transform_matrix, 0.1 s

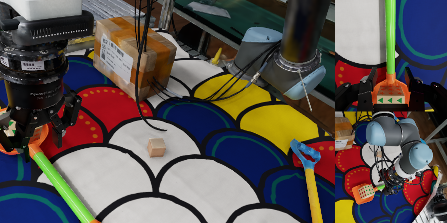R 683 -40 64, 0 1 -100, 100 -1 0, 53. Camera 831 293 455, -65 -44 -61, -68 71 21
matrix: 0.006 1.000 0.000 0.683 1.000 -0.006 0.006 -0.040 0.006 0.000 -1.000 0.064; gripper: 0.053

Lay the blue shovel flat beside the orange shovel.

matrix: -0.016 1.000 -0.003 0.682 1.000 0.016 0.003 -0.033 0.003 -0.003 -1.000 0.064
